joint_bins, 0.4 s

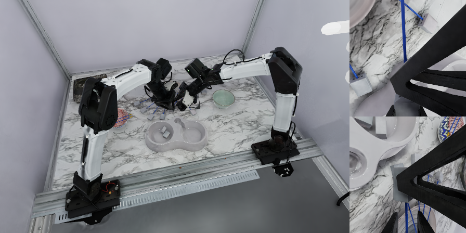R joints 43 110 74 -17 -27 -96, 302 -17 103, 10 70 -71, 49 59 64, 21. L joints -46 125 108 -63 22 -9, 274 18 105, -14 -38 -91, -61 -69 39, 23. Camera -263 151 768, 58 -16 -80, -27 -96 0

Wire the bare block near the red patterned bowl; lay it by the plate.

117 116 128 110 120 116 60 129 128 128 128 127 132 27
